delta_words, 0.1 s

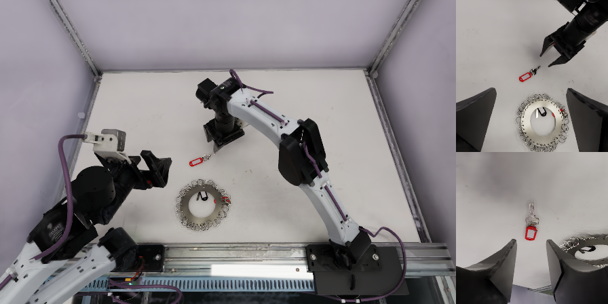R -55 774 470, -5 100 8, 52 9 -85, 38. L -199 595 318, 28 26 92, 94 -27 -21, 88. Camera 848, -1 87 49, 100 1 0

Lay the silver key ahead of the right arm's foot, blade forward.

R right 1 down 8 near 2 tipnear 2 cw 1 tipright 1 close 1 L right 0
